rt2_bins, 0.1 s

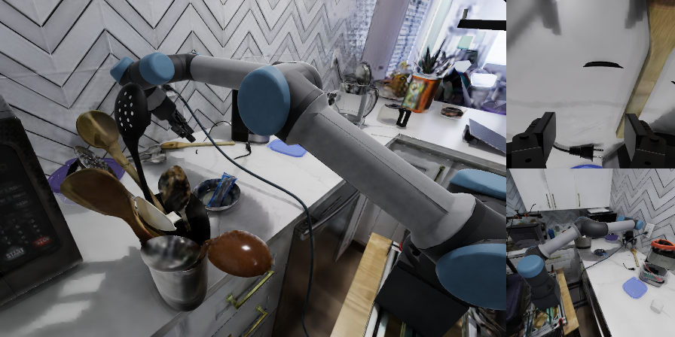R 791 129 86, -23 -57 -79, 87 -49 10, 49. Camera 76 576 463, 56 -63 -53, -72 -69 6

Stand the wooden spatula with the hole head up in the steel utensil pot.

0 131 122 123 129 129 129 92
